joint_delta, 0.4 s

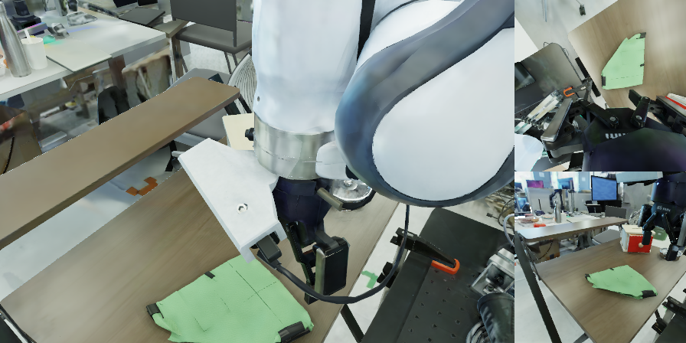R joints 16 3 2 -149 -4 152 133, 418 136 151, 0 0 -100, 93 -38 0, 89. Camera 255 402 528, 50 -63 -60, -78 -62 0

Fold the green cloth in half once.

done
